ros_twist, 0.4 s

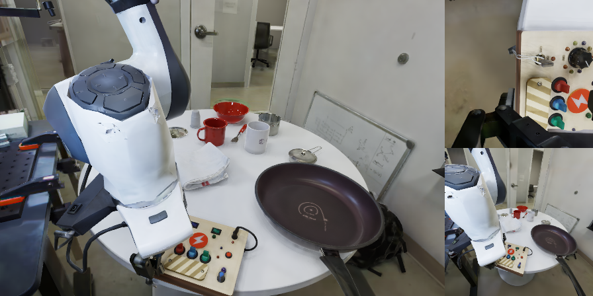R 386 -292 71, 17 19 -97, 65 72 25, 79. Camera 322 -597 474, 40 76 -51, 90 -42 7

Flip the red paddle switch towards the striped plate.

twist: {linear: {x: 0.002, y: 0.001, z: -0.030}, angular: {x: -0.01, y: 0.01, z: 0.01}}
gripper: {position: 0.078}
